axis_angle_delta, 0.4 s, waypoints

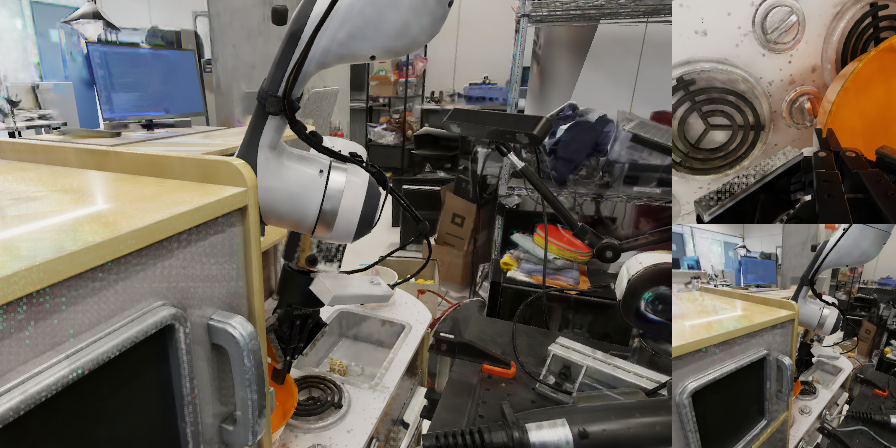R 570 -51 105, 13 30 -94, 23 92 33, 3. Camera 240 406 515, 44 -84 -31, -89 -46 0

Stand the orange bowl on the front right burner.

position: -2.0 -13.6 0.3; rotation: 0.56 0.83 -0.02 2.9; gripper: 0.0
